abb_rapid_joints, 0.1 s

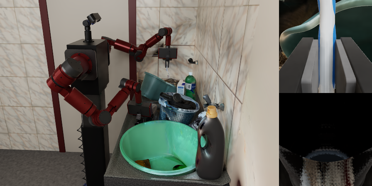R joints 133 -100 41 84 36 -100 -17, 360 -124 96, 6 32 -95, -98 20 0, 36. L joints -162 -92 117 -59 -32 125 58, 522 376 350, 0 0 -100, -100 -4 0, 10. Camera 490 -1494 791, -10 93 -34, 99 10 0
T_ROB_R: MoveAbsJ [133.4,-99.8,41.3,84.4,36.1,-100.2,-17.2], vmax, fine, tool0;
T_ROB_R: g_MoveTo 36.1;
T_ROB_L: MoveAbsJ [-162.1,-91.6,117.4,-59.2,-31.7,125.0,58.1], vmax, fine, tool0;
T_ROB_L: g_MoveTo 10.2;

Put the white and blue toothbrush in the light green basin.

T_ROB_R: MoveAbsJ [133.1,-99.6,41.1,84.4,35.8,-99.7,-17.4], vmax, fine, tool0;
T_ROB_R: g_MoveTo 59.7;
T_ROB_L: g_MoveTo 0.0;
